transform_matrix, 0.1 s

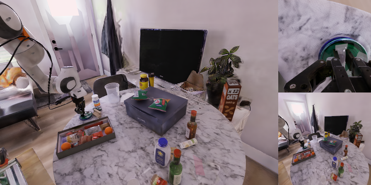R 464 399 25, 0 0 -100, 73 68 0, 18. Camera 150 -427 588, 66 59 -47, 64 -76 -6
matrix: -0.683 0.730 -0.003 0.464 0.730 0.683 0.002 0.399 0.003 -0.001 -1.000 0.025; gripper: 0.018

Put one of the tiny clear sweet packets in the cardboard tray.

matrix: -0.685 0.728 -0.002 0.463 0.728 0.685 0.001 0.397 0.002 -0.001 -1.000 0.050; gripper: 0.000
